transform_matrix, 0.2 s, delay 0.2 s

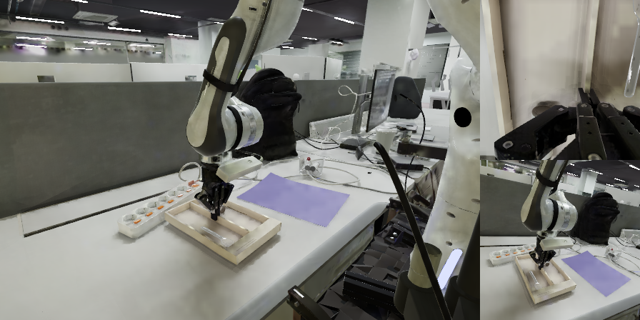R 507 135 36, 1 1 -100, -10 99 1, 5. Camera -6 516 407, 70 -65 -31, -68 -73 0
matrix: -0.994 -0.105 0.011 0.507 -0.104 0.994 0.012 0.135 -0.012 0.011 -1.000 0.036; gripper: 0.005

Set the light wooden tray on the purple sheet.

matrix: -0.992 -0.130 0.001 0.493 -0.130 0.992 0.000 0.063 -0.001 0.000 -1.000 0.081; gripper: 0.000
